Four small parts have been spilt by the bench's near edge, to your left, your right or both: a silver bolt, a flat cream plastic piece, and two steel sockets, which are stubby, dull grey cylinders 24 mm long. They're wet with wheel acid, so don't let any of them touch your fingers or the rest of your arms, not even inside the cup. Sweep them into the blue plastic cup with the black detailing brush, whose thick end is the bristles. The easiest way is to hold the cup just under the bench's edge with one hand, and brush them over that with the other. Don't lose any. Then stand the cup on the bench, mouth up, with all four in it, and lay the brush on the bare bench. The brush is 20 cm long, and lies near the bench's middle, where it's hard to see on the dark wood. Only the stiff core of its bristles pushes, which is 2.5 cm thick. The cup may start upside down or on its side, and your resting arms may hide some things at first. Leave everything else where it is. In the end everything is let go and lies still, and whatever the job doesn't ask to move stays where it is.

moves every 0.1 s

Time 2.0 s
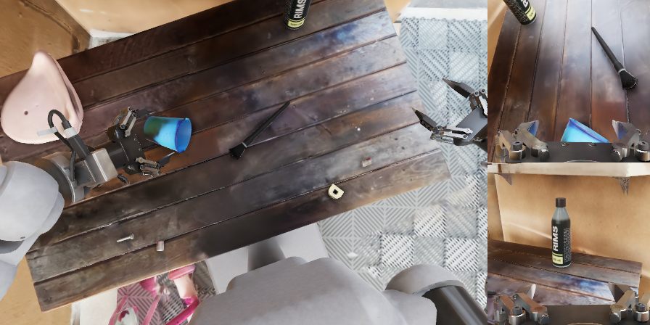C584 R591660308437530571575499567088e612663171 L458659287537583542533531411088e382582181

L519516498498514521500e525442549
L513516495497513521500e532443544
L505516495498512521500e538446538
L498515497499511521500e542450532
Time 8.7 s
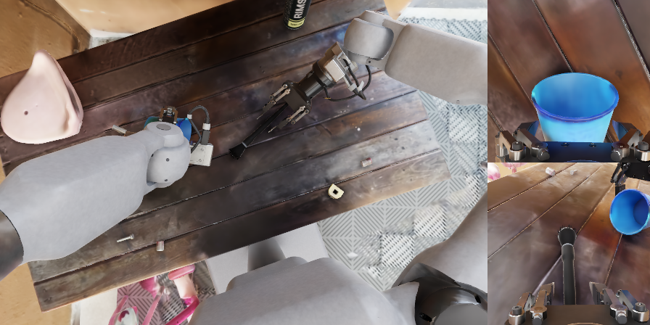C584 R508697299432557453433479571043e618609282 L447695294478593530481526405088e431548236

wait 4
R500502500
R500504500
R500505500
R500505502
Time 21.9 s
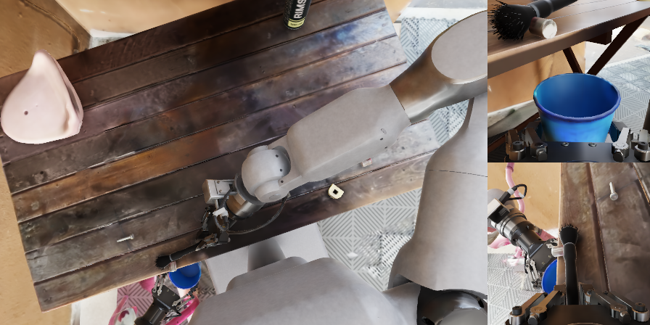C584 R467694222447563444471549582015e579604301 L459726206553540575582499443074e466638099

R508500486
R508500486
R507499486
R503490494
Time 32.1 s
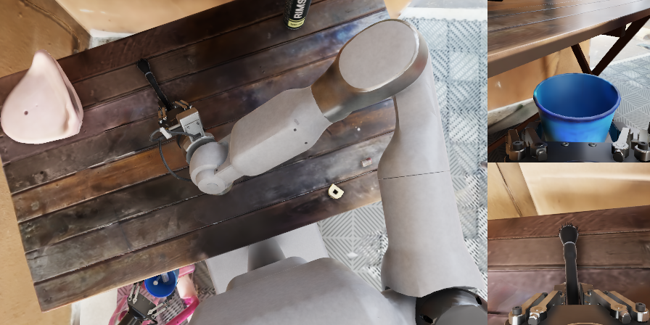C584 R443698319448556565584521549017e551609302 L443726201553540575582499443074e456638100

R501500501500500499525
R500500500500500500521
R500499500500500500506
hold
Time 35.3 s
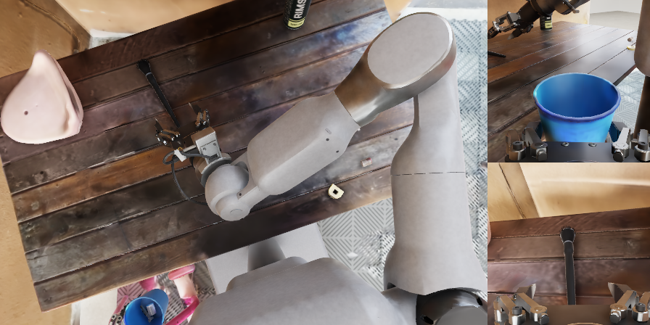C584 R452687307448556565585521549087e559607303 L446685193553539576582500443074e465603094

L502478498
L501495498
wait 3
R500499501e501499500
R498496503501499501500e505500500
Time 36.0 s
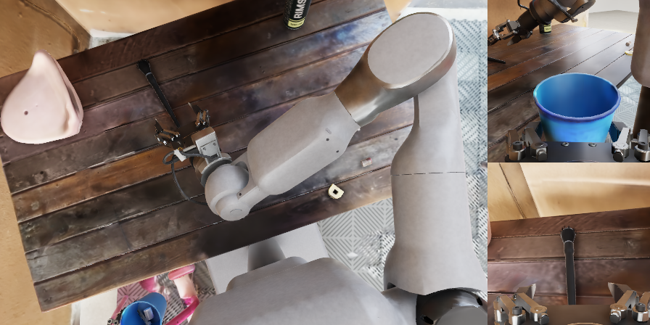C584 R452687307448556564584522549087e560607303 L446681193553539575582500443074e467599095

R496491507502497504500e511500500
R494486511503496506500e518500499
R494482514504495507500e523500498
R493478514504493508500e527500497
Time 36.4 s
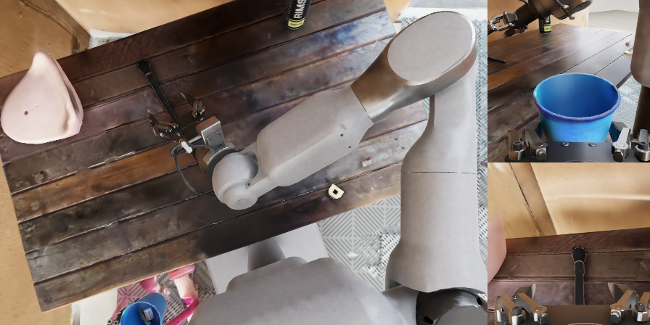C584 R449680312438548563578527556087e567607302 L446681192553539575582500443074e467599095

R495474516505492508500e532500496
R496470516507491509500e535500494
R499467515508491510500e538501491
R504467513508490509500e542501488
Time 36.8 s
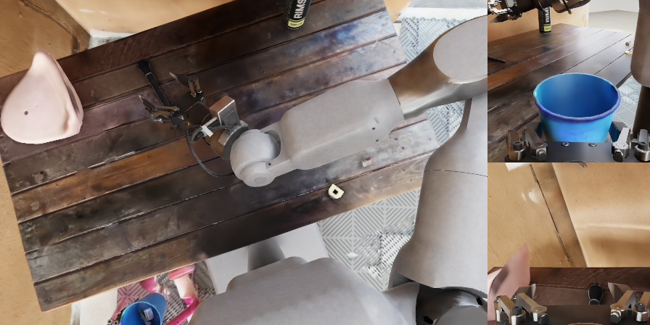C584 R447667318424532556565531570087e583607300 L446681192553539575582500443074e467599095

R508466510509488508500e545500485
R513466507510488507500e546500481
R518469502511488505500e546500478
R522473497511487503500e546500475
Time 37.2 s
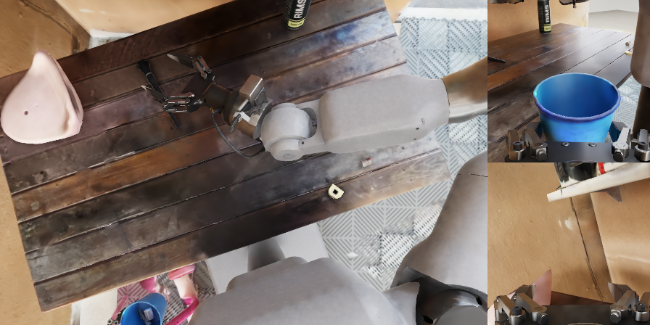C584 R452653320411516544546524585087e602608292 L446681192553539575582500443074e467599095

R526478493511486502500e546500471
R530483489511486500500e544500467
R535492486511487498500e542500464
R538498482510487496500e540500462
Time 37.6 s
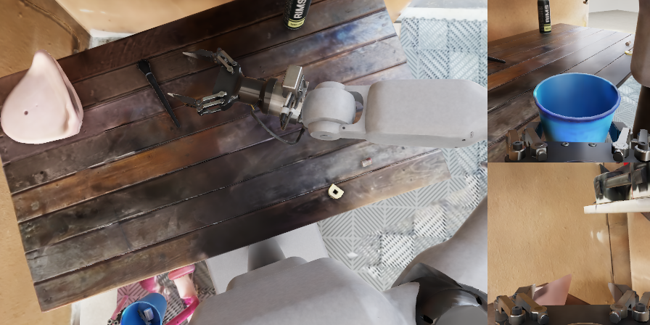C584 R465647314404511525526509596087e621608279 L446681192553539575582500443074e467599095

R541506479508487494500e537500459
R543510477507488493500e534499457
R546516475506488491500e530499456
R547520474505489490500e527499455
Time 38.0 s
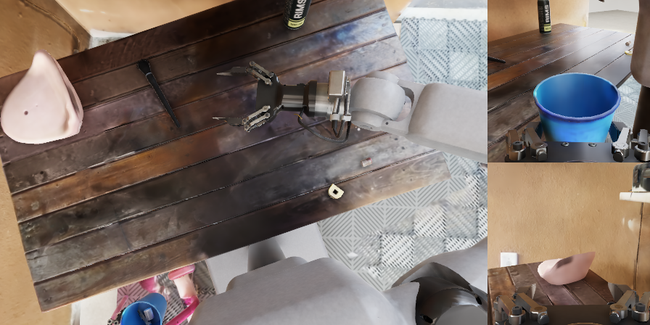C584 R484653304402520508507496600087e635607262 L446681192553539575582500443074e467599095

R548522475504491489500e523499456
R549525473502491488500e519499457
R548524474500492489500e516499459
R546524475499493489500e512499461
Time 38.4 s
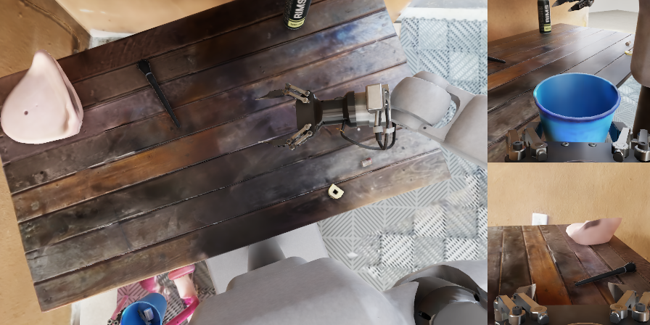C584 R505664293407537495492493599087e644607244 L446681192553539575582500443074e467599095

R544523476499494489500e510499464
R540518478498496491500e508499466
R536516479497496492500e506499470
R530514481498497493500e504499476
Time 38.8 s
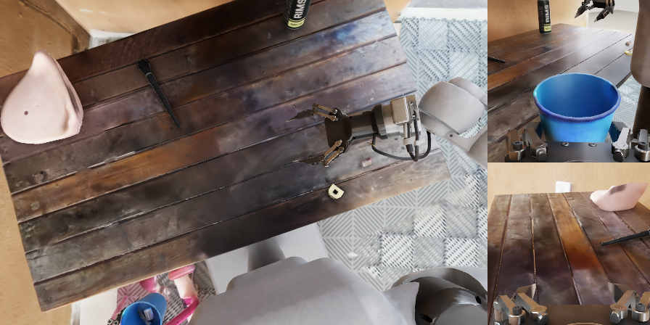C584 R522672284414549488484498599087e647607231 L446681192553539575582500443074e467599095

R524510487499498494500e502499480
R517507489498498496500e501500486
R509504494e501500493
R504502499e500500496
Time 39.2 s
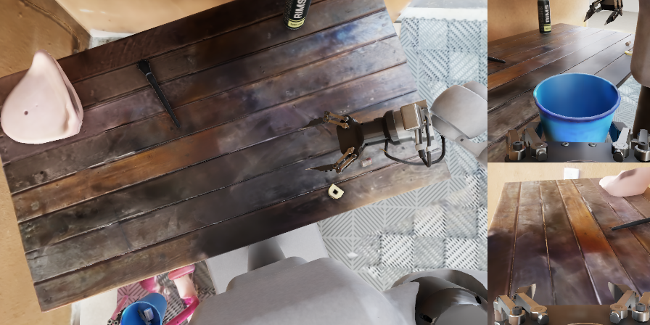C584 R528675280416553485482500598087e648606226 L446681192553539575582500443074e466599095

hold
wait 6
L500499502e498499500
L498499506500501500490e491500500
L496499512501502500490e481501501
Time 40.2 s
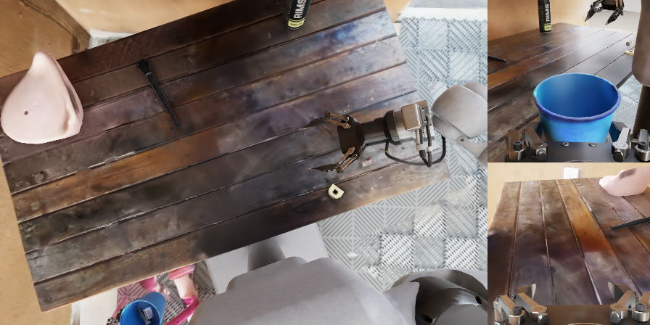C584 R528675280416553485482500598087e648606226 L445681194553540575582499442074e464599095

L494498519501503500490e472502502
L494497524501504499490e464503504
L494496530502505499490e456504507
L494496536503505498490e449504510
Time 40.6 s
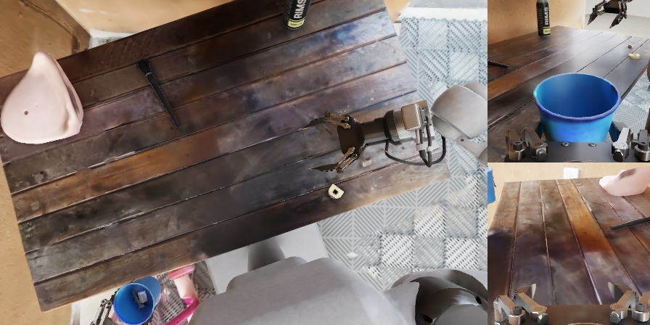C584 R528675280416553485482500598087e648606226 L442681204557538573579499438074e449600097

L496497541502506498490e444505515
L500498543502507499490e441506521
L504497548502507499490e439506527
L508498551501508498490e437506534
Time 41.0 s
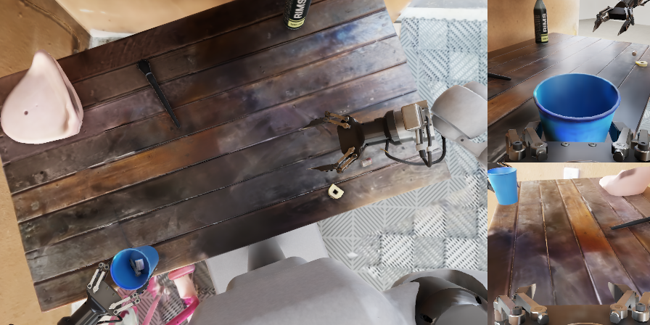C584 R528675280416553485482500598087e648606226 L441681222564535568573498432074e424601105

L515497553502509498490e437507542
L520498554501508499490e440507548
L526499553500508499490e443506555
L534498552501510499490e447507562
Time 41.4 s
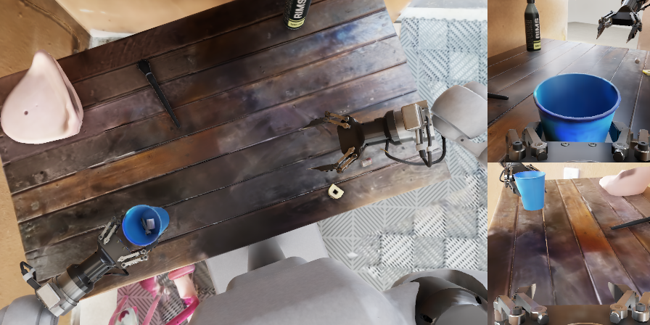C584 R528675280416553485482500598087e648606226 L448681244572534561565497424074e399604125

L541499549501510499490e453507568
L544500546500509500490e460506571
L549501541499510500490e468506573
L554501536500510501490e475506575
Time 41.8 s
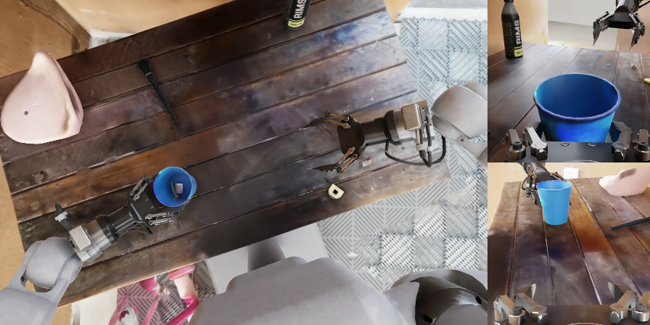C584 R528675280416553485482500598087e648606226 L466682264579534551555496417074e383607153

L556502531500509501490e483506574
L557501524500509501490e490503572
L557501519500509502490e496503570
L554501514500508502490e502502565
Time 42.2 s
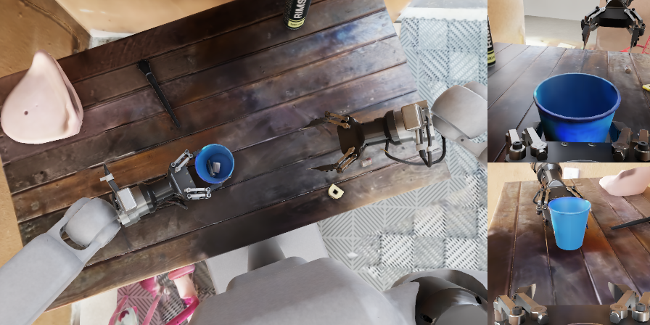C584 R528675280416553485482500598087e648606226 L488684274583537541545497411074e378609182

L552500511501507502490e506502560
L548501506501507502490e509502553
L543499502501507501490e510501546
L536499501501505501490e511501539
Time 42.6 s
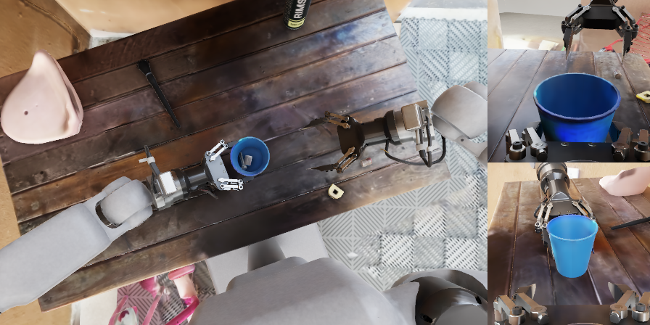C584 R528675280416553485482500598087e648606226 L506685277586539534537499407074e380609203

L529500501501504501490e510500531
L522500499500503501490e508500522
L512499500e505500512
L505497501e502499505
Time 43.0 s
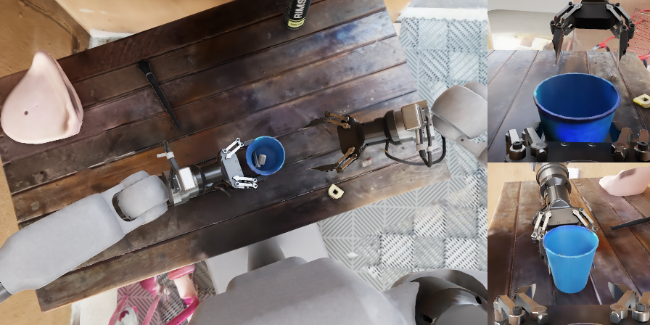C584 R528675280416553485482500598087e648606226 L513685278586540531535499406074e382610211

L502497501
L502497500
L502498500
L502498500
L501498500
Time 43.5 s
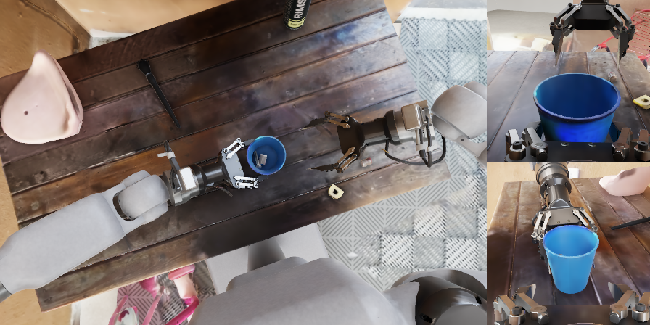C584 R528675280416553485482500598087e648606226 L513685278586540531534499406074e382609211

hold
hold
hold
L500502500
L500504500
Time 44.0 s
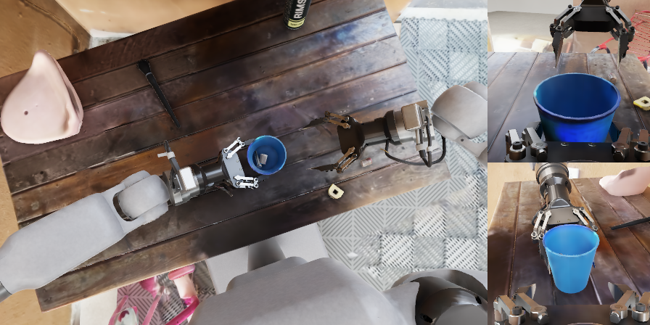C584 R528675280416553485482500598087e648606226 L514685278586540531534499406074e383609212

L500506500
L499507500
L499507500e503495508
L499507500e504494509
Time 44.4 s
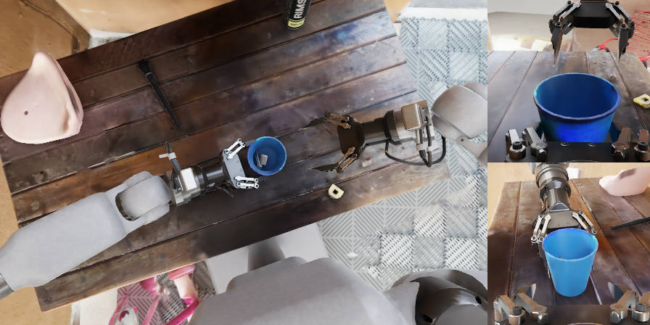C584 R528675280416553485482500598087e648606226 L514687277586540531534499406074e383609213

L499507501
L499507501
L499507501
L499508500
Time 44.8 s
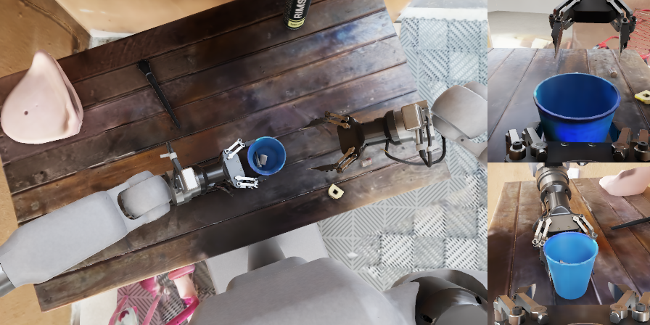C584 R528675280416553485482500598087e648606226 L514689278586540531534499406074e384609215

L499507500e503497507
L499507500e504496508
L499507500
L498508501
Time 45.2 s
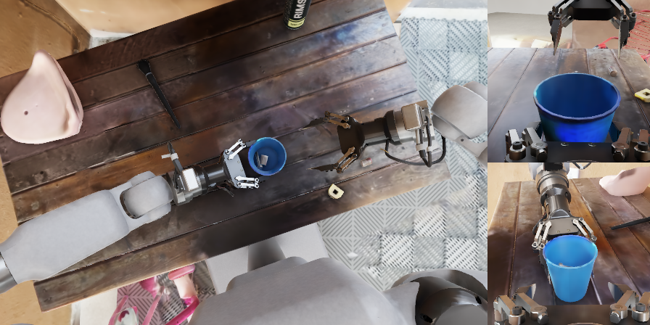C584 R528675280416553485482500598087e648606226 L514690278587539531534499406074e385608217

L500500500500500500490
hold
hold
hold
L500501501500500500515
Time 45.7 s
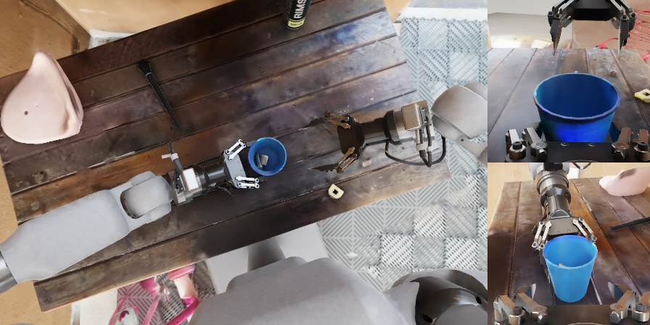C584 R528675280416553485482500598087e648606226 L514690278587539531534499406074e385608217

L500501501500500500515
L500501500500500500513
L500501500500500500505
hold
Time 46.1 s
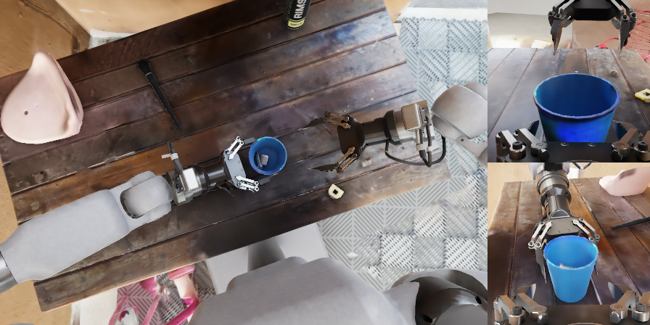C584 R528675280416553485482500598087e648606226 L514690278587539531534499406088e384608216

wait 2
L496497498
L491494497
L482488495
L476483493
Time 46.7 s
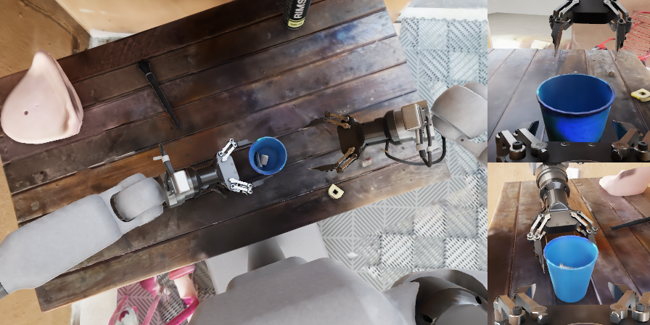C584 R528675280416553485482500598087e648606226 L509687276587539531534499406088e382606211

L474482493
L474482492
L480486494
L487490497
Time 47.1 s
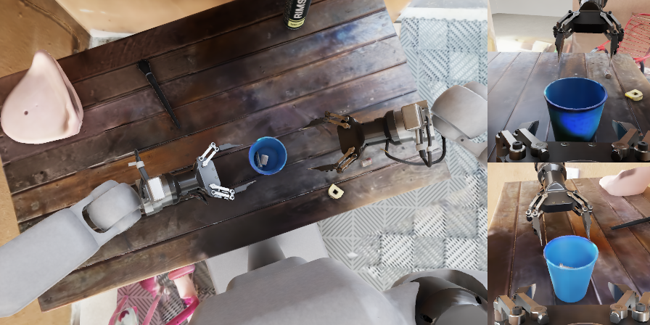C584 R528675280416553485482500598087e648606226 L500681273587539531534499406088e379602198

L494494498
L498498499
hold
hold
L496497502500497499500e499500493
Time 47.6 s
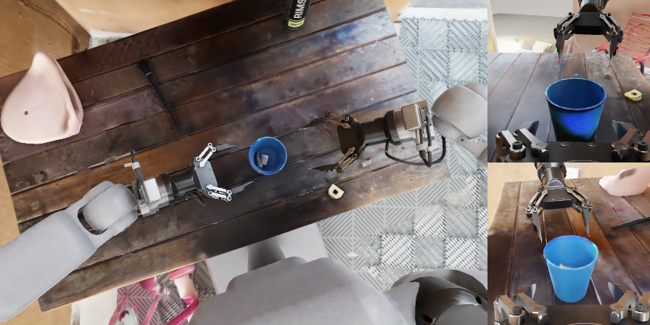C584 R528675280416553485482500598087e648606226 L499680273586539532535499406088e379602194

L483492509499490498500e496501475
L467486517497480496500e494503453
L452482520497472494500e495505435
L444479517496469492500e501508423
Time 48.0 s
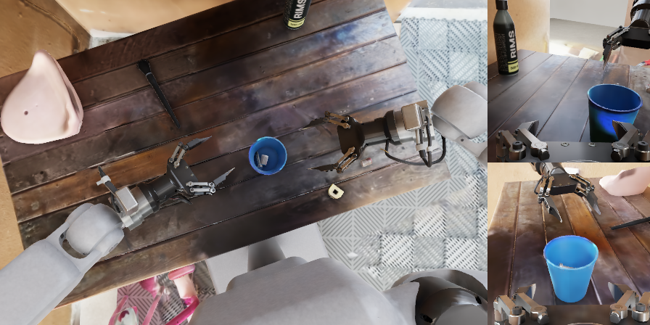C584 R528675280416553485482500598087e648606226 L483675280574535557563493422088e378603175

L440479512496467491500e508511419
L442479507497468491500e515513422
L450483500496473491500e520513432
L461488497497479493500e519511447
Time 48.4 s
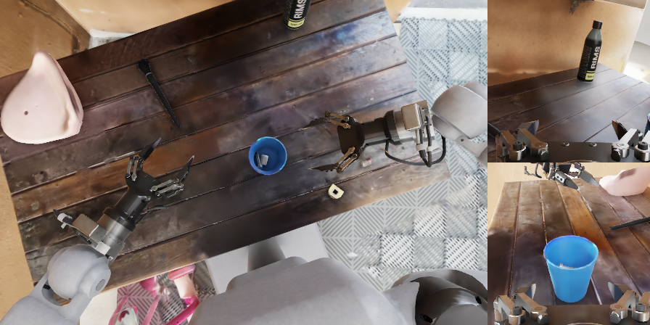C584 R528675280416553485482500598087e648606226 L459668281548532582588480456088e384608147

L478491498499487495500e514508468
L493495498500495498500e506503487
L499498500
hold
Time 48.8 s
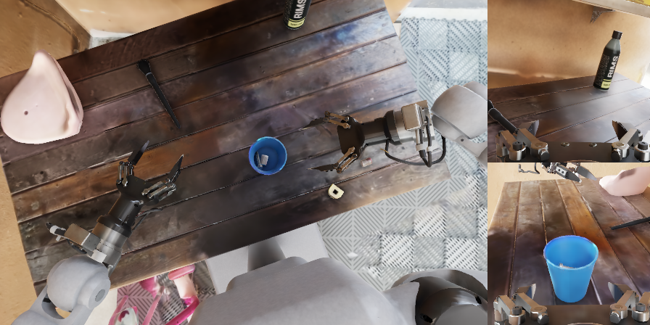C584 R528675280416553485482500598088e648606226 L456666281542531585590478463088e387609141

hold
hold
L500499502e499500502
L499497508500498499500e495498510
L496494518500496498500e491495521
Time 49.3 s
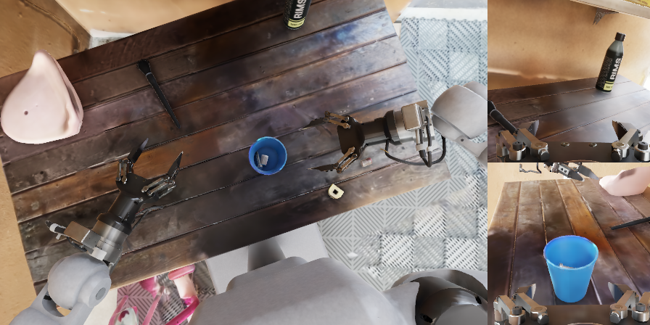C584 R528675280416553485482500598088e648606226 L455665283541530586591476465088e386609144

L496493526500495498500e487493532
L494494533499493498500e485490543
L495495537498491497500e486488551
L496496540497489498500e488484560
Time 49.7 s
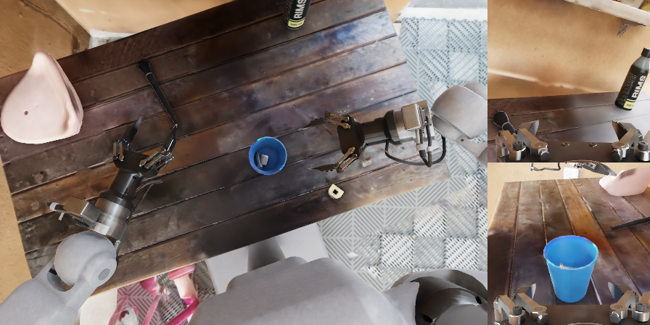C584 R528675280416553485482500598088e648606226 L452663297531531590593471478088e380604162

L498500540495488499500e492481566
L501503538493488499500e498479570
L502507534491487500500e505477572
L503511529490486502500e512476573
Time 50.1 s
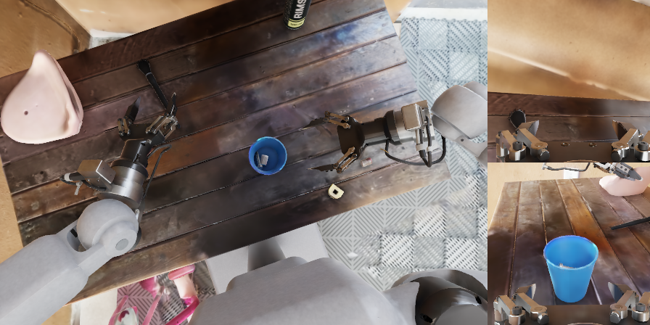C584 R528675280416553485482500598088e648606226 L450667312512542590595468502088e379596191

L505516521489486503500e520475572
L507518512488487505500e526475568
L506519502487487506500e532476563
L507518495488487507500e536477558
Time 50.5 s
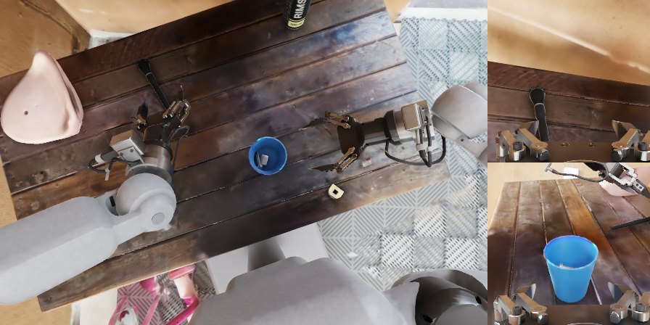C584 R528675280416553485482500598088e648606226 L451676314490560580593477529088e389586218

L505516488488487509500e538480552
L505514484489489509500e538483544
L504510483491491508500e535485534
L502507483492492507500e529488526
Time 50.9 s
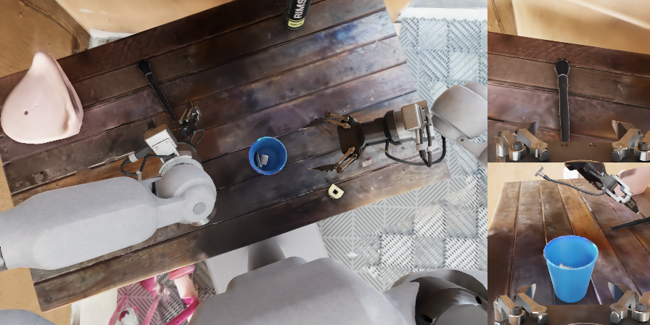C584 R528675280416553485482500598088e648606226 L453683306470570565588495546088e402580236

L502503487494494505500e522491518
L502500494497497503500e513494509
Le505497503
hold
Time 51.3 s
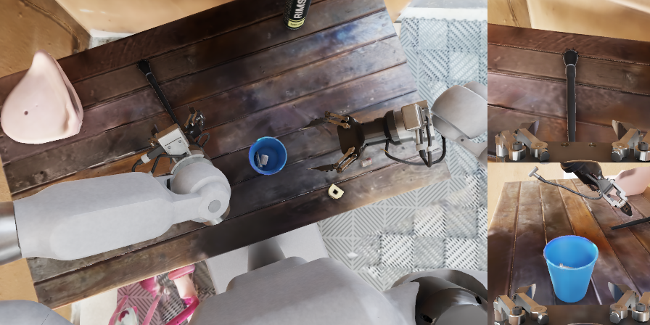C584 R528675280416553485482500598088e648606226 L453684303465572560587500550088e408578241

L498499501
L499499501
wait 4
R490506499 L493509510500500500460
R480513498 L487517521500500500460
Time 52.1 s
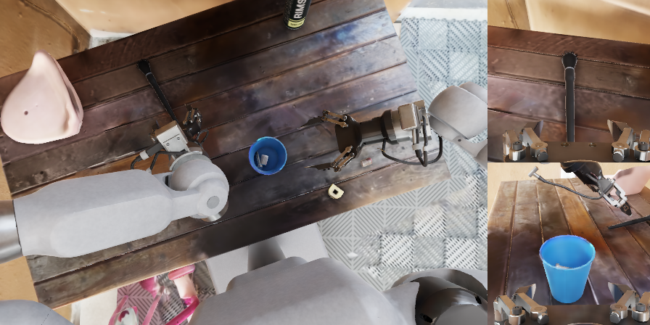C584 R526677281416553486483499599088e648606228 L452685306465571561587500550068e407579241

R482511494 L487516517500499500466
R480512494 L488518516500499500484
R475516495 L490521518500500500494
R479513492 L489519514
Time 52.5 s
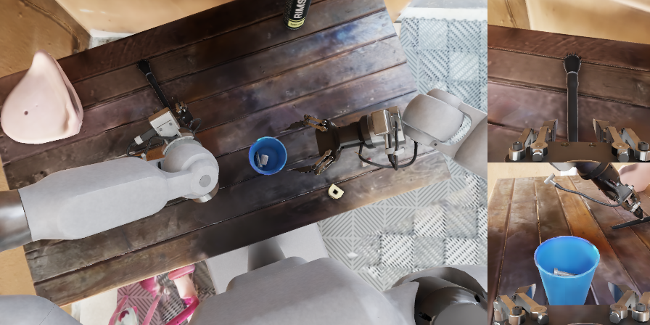C584 R518682280416553486483499599088e646607237 L447692313465571561586499550043e406584242

R484510493 L493516511
R484510496 L495514510
R485509494 L496513508e495516500
R488507495 L498508503e494513499
